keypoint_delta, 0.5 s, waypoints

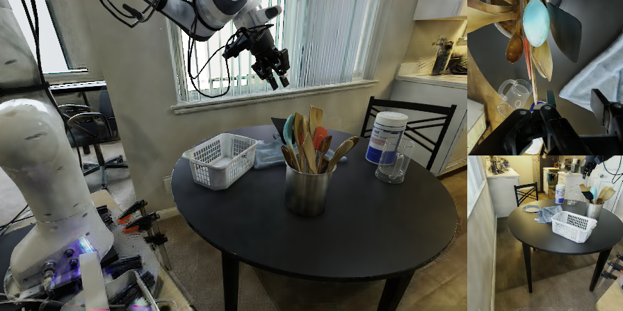R 143 127 735, 47 88 -3, -56 33 76, 41. Camera 492, -1 45 89, 100 2 0

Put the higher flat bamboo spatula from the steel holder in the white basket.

R568536501523477497534486489
